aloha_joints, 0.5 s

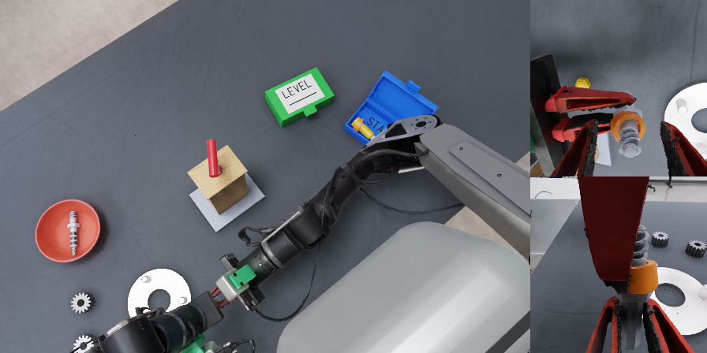R joints -1 160 -62 -64 -23 21, 267 147 122, 3 96 -28, 100 -3 1, 13. L joints -31 129 -33 12 75 91, 263 166 167, -3 -28 -96, 12 95 -28, 46. Camera 222 61 919, 21 -17 -96, -63 -77 0
[-0.544, 2.256, -0.582, 0.209, 1.312, 1.581, 0.46, -0.017, 2.791, -1.074, -1.114, -0.409, 0.361, 0.13]

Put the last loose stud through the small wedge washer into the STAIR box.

[-0.686, 2.238, -0.566, 0.075, 1.306, 1.599, 0.47, -0.043, 2.790, -1.000, -1.196, -0.479, 0.415, 0.00]
